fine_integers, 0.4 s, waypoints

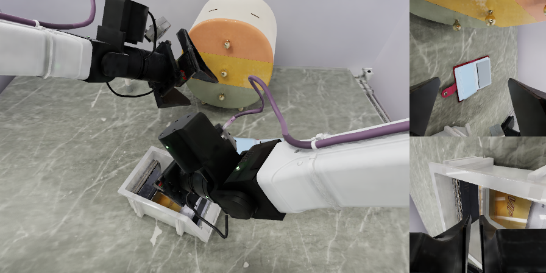R 249 54 65, 57 44 -69, -30 -67 -68, 14. L 444 -10 143, 50 -71 -49, -14 -62 77, 91. Camera -14 -20 501, 66 -1 -75, 1 -100 3
24852,5366,6455,-23257,6632,-6126,1361,44390,-965,14343,21490,1329,6573,9129

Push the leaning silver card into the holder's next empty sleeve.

24243,4325,4590,-23792,6395,-5781,1364,44377,-954,14352,21497,1318,6574,9156
